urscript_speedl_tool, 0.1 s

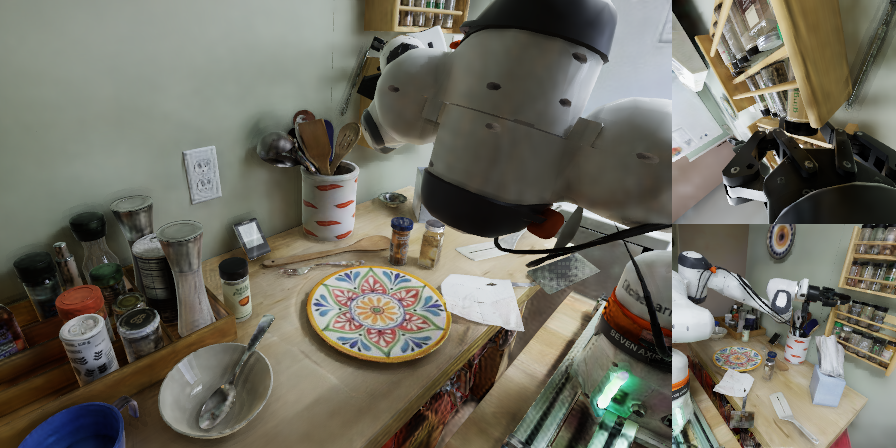R 157 34 999, 12 -2 99, -92 -37 10, 58. Camera 467, 2 46 89, 100 -3 0

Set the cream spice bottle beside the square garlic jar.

speedl(in_tool([0.000, 0.000, 0.000, 0.00, 0.00, 0.00]), a=5)
rq_move(200)
